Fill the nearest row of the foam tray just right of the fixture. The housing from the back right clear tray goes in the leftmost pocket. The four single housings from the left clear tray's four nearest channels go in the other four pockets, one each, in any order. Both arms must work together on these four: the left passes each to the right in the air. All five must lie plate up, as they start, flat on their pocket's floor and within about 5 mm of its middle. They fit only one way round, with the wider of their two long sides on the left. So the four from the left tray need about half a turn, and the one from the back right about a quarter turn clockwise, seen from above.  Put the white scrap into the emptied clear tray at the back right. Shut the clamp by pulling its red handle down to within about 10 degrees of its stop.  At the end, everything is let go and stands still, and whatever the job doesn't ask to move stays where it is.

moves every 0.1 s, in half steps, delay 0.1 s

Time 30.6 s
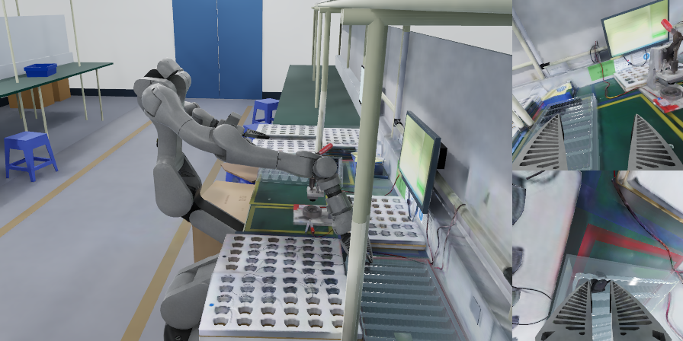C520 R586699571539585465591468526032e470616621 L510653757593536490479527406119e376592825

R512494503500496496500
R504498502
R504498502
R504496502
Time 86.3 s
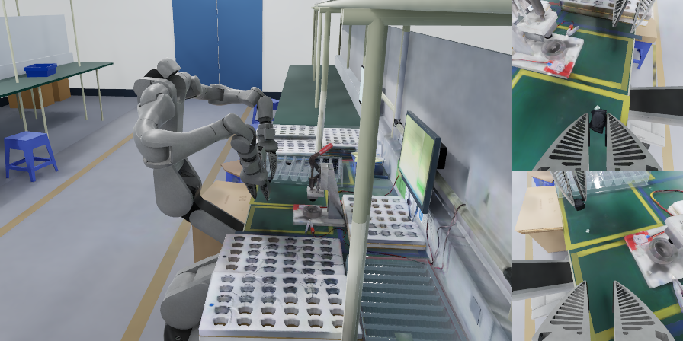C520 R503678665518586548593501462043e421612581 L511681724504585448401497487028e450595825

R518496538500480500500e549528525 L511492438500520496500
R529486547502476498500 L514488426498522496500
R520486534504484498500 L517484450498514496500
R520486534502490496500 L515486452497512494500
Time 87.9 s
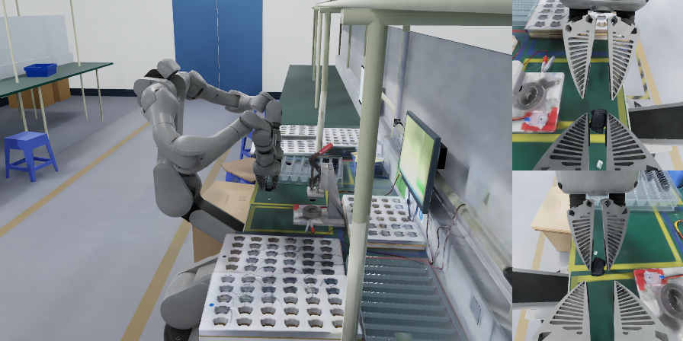C520 R510677685508585552599500484043e441619592 L511680695493585447401499511028e474601809

R501502508 L503502492
R502504504 L504502496
L504500500
L504500502
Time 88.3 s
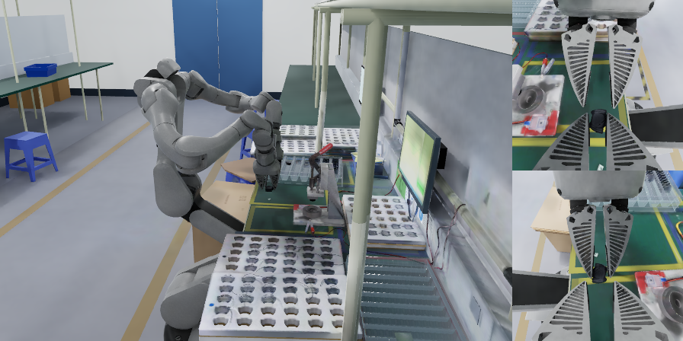C520 R510677687508585552599501484043e442619593 L511680693493585447401499511028e474601808

L504500502
L504500502
L504500502
hold
hold
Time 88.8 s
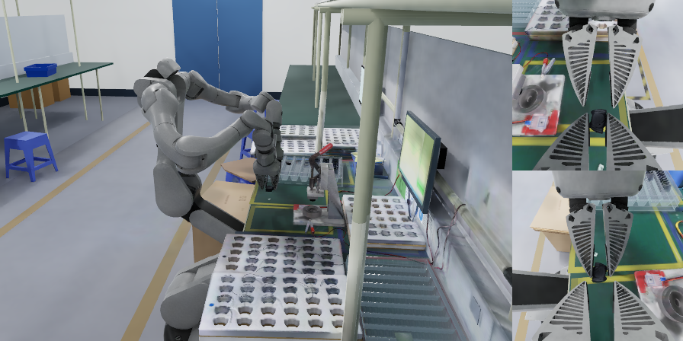C520 R510678686508585552599501483043e442620593 L511680693493585447401499511028e474601808

hold
R498508504
R497514508
R495514509
R497512508
R499512508
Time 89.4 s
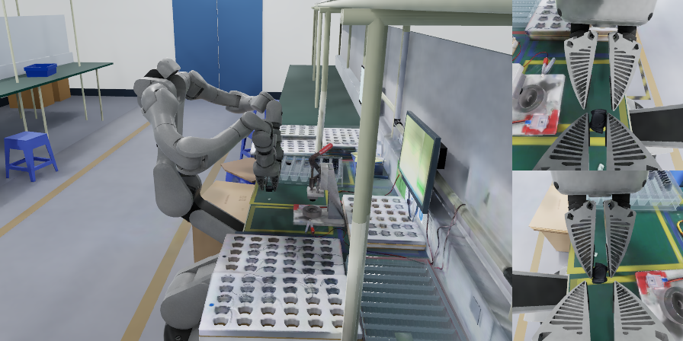C520 R510680688509585552599500483043e442621594 L511680693493585447401499511028e474601808

R497512506
R497512506
R497510506
R499510506
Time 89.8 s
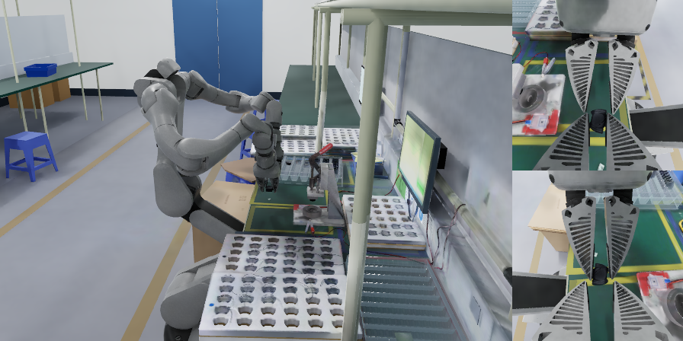C520 R511682689509585552599500483043e443622595 L511680693494585447401499511028e474601808

R498508504
R496504504
R496502502
R496502502500500502495e502492496
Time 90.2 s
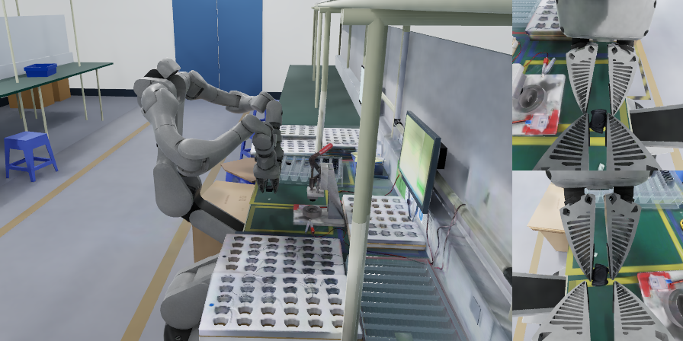C520 R511683689509585552599500483043e443622595 L511680693494585447401499511028e474601808

R496500502500500502495
R502494500502500500494
R498498502502500500494
R496500502500500500494
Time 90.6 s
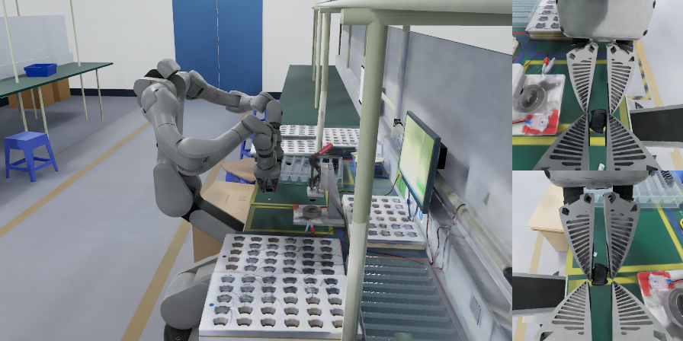C520 R511683689508585552599501483034e443621595 L511680693494585447401499511028e474601808

R498498502500500500494
R498500500500500500494
R498502500500500500494
R498502500500500502494
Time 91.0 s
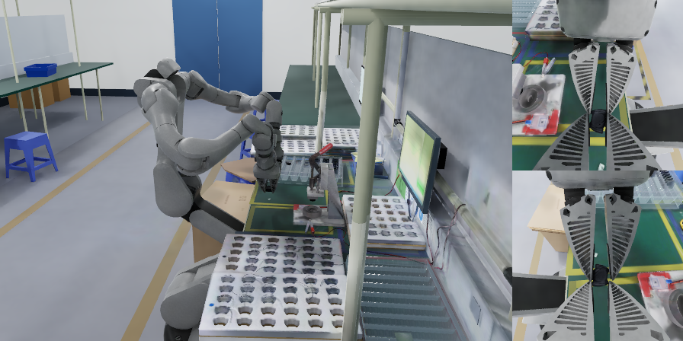C520 R511682689509585552599500483025e443621594 L511680693494585447401499511028e474601808

R498502500500500502495
R498500500500500500495
R498500500500500500507
hold
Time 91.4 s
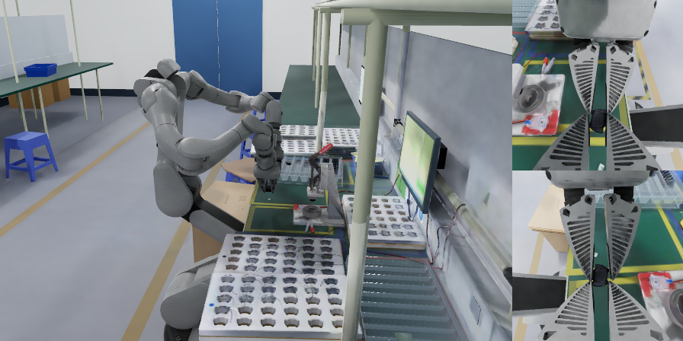C520 R510683689509585552599501483025e443621594 L511680693494585447401499511028e474601808

hold
hold
L500500500500500500514
L500500500500500500513
L500500500500500500508
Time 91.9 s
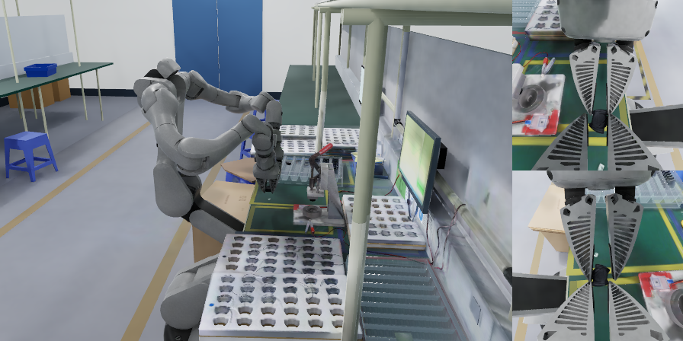C520 R510683689508585552599501483025e443621594 L511680693494585447401499511036e474601808

hold
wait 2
R501492488 L502486514500498500500
R499484476500504500500 L505472530500496500500
R497486456500514498500 L498478551500486502500
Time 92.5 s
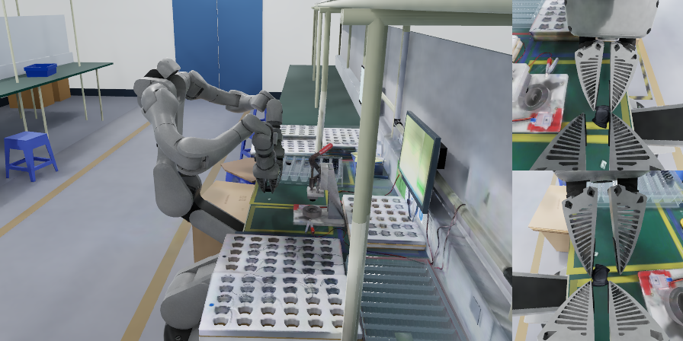C520 R510681688508585552598501482025e442621593 L513678695495585447400500510040e473600810

R495494438500520498500 L497490567502478502500
R489508451498514502500 L488508554502484504500
R490510449498516502500 L488514554503484506500
R495502436500522500500 L493510563500478504500
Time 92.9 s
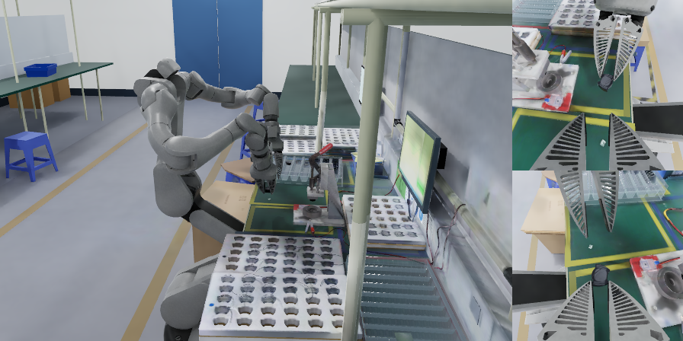C520 R510679679515585551596500471025e434618588 L515674706503585447400501497040e465596817

R488510431498524500500 L492514569500476504500
R484514431498524502500 L486522572503476506500
R484514427498524502500e434458467 L486522574503474508500
R486514431498522502500e436454471 L486522570503476508500
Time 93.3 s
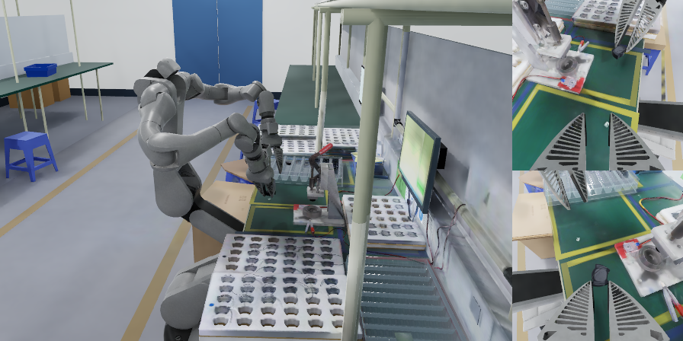C520 R509678665524584548589500455025e423613582 L518673719513584448402502479040e453592824

R488510431498522500500 L486522570503476506500
R486510429500524500500 L486520572501476506500
R482518430498522502500e435468491 L481526568501478508500
R468532431499524508500 L480532571503476508500e445504512
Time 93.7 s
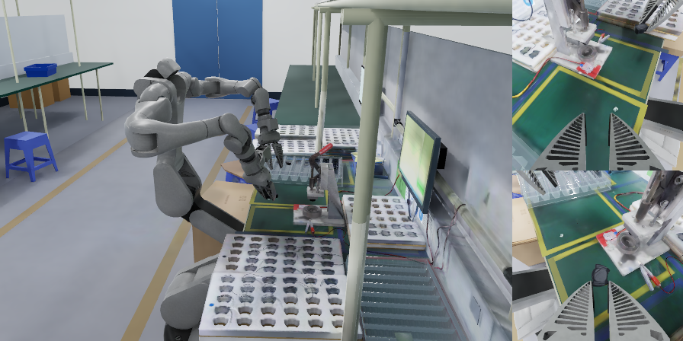C520 R511675652535583543581497441025e411604578 L520672733522584451408502462040e441586829

R460538430501526510500 L478534573503474510500e443550512
R463540434503524510500e442576524 L467544566500476514500
R473524441503524506500e451566526 L479528561499476508500
R489506439502526500500 L485524566499474506500
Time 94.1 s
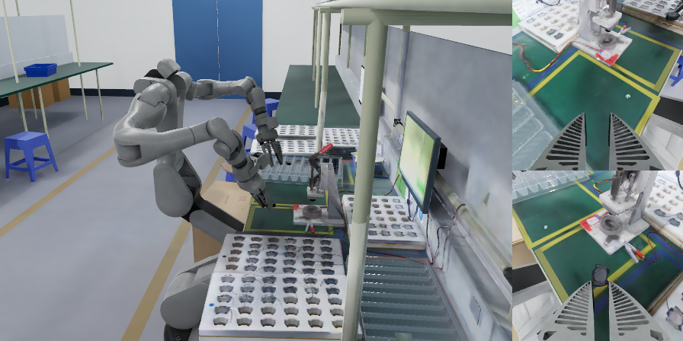C520 R507678637539584537570499429025e400611580 L521674748530585457416502446040e431590831

R489506439502524500500 L487520562499476506500
R483510439502524502500 L489518562499476506500
R481508440500524500500 L496514569500474504500e460508504
R481508442498524500500e461508510 L495514567500474504500e464498504
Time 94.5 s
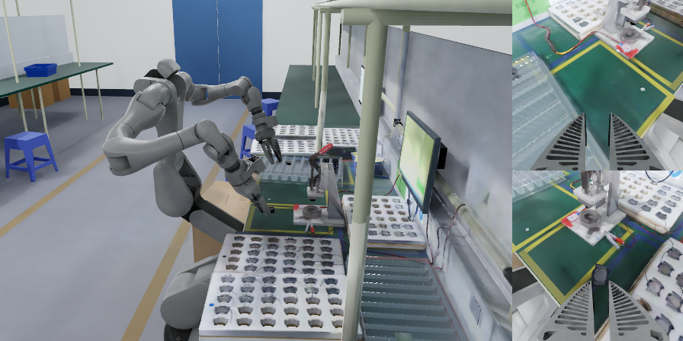C520 R505678625545584531556500417025e392618584 L522675762536585463427501431040e422596832

R472508451500524500500e455504511 L489518564499476506500
R461512454500524502500 L491516565499474506500
R458514462502522502500 L495514563498474504500
R460510464502524500500 L499506561498474502500e474496501
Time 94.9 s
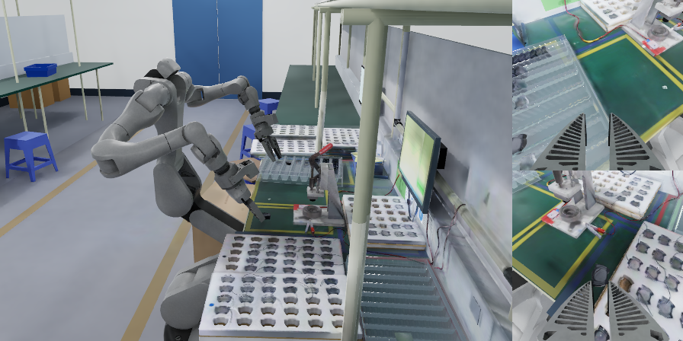C520 R500678614550583522542499409025e383621588 L523676777542586471441501419040e415598832

R456508463500526500500e447510526 L501504562498474502500e476486503
R456506467500524500500e446498520 L495514563500476504500
R456512465500522500500 L497512563498476504500
R456510465502522500500 L501506564498474502500e484496502
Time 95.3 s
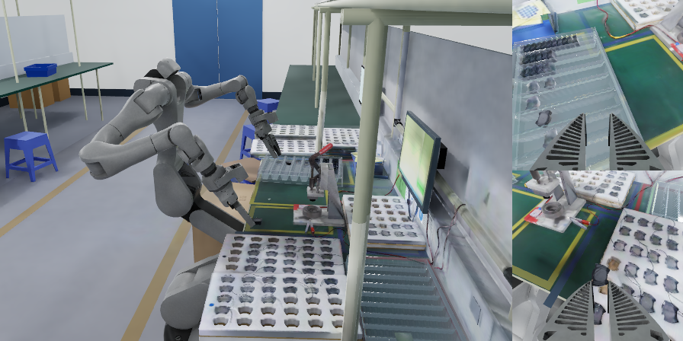C520 R491679607554583513525499403025e373624593 L524677791546586479457501410040e411598832

R456508467502522500500 L501506562498476502500
R460512468500520500500 L499512561498480502500
R465516472500516500500e445472514 L500510554498482502500
R469514475500512500500e444454504 L497510547498484502500e492472505
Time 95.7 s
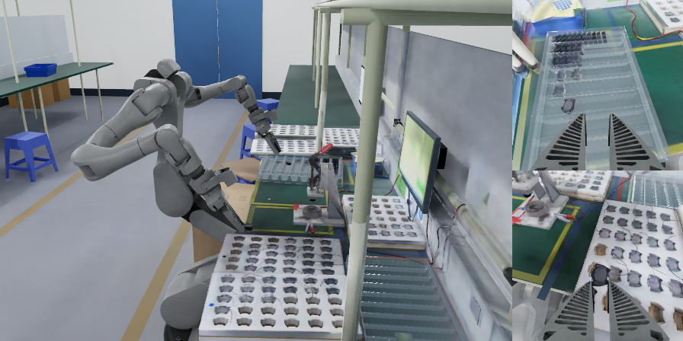C520 R484681600556583506511500401025e365626600 L526677805549586487473501404040e408598832

R476514483500508502500 L497506530498490502500e495460507
R483514488 L493518525500494504500
R490512485e468460498 L496514519
R492512485500504498500e467452494 L500510518e498466504
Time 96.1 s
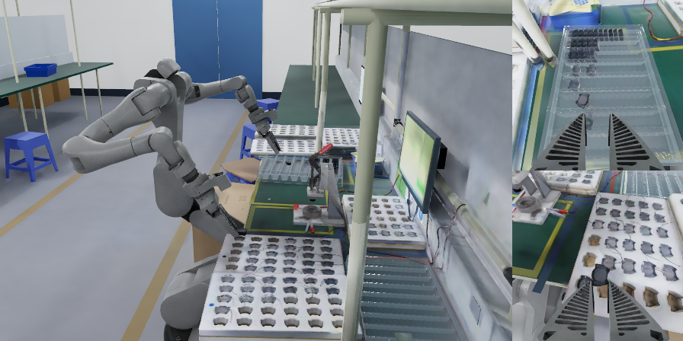C520 R479683597555583504507500400025e357620601 L526678812549587490480501402040e407594833

R489514491 L500508514e498458504
R491510493 L491516509
R497506490 L490512505498498502500
R499504492e489478495 L497508508
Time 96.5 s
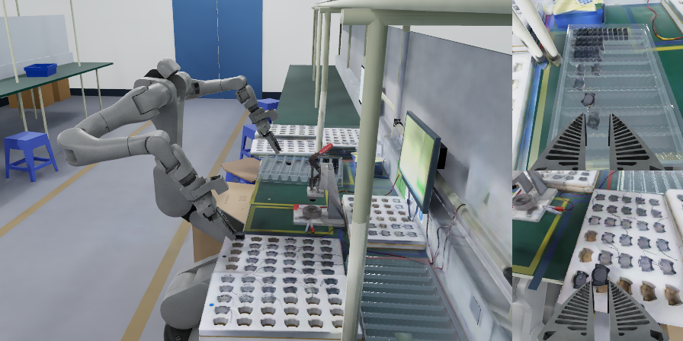C520 R477686595555583503505500400025e353614601 L527679816549586491480501402040e407588833

R499504494e489478495 L498506504e502472502
R497506494 L496506504e504466502
R497504492 L490516501
R499502494 L492512497
